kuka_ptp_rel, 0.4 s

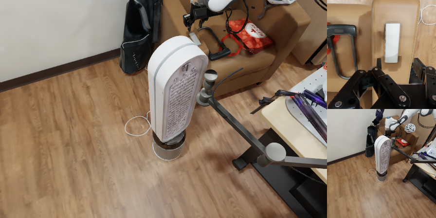R joints 11 52 16 -83 -20 134 47, 664 277 77, 2 -2 -100, 22 97 -2, 58. Camera 13 938 946, 37 -27 -89, -57 -82 1

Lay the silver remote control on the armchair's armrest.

PTP_REL {A1 0.04, A2 0.05, A3 -0.08, A4 -0.12, A5 0.10, A6 0.26, A7 -0.07}
GRIP(57.6)
